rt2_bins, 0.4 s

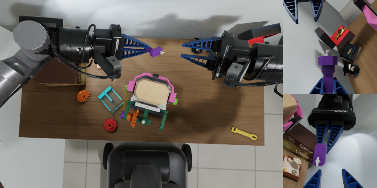R 441 -95 346, 18 97 -18, 71 0 71, 25. L 458 18 309, 6 -94 -32, -68 20 -70, 10. Camera 292 5 858, 6 4 -100, 1 -100 -4

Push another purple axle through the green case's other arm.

0 128 128 128 128 128 128 190 131 115 134 114 130 140 255
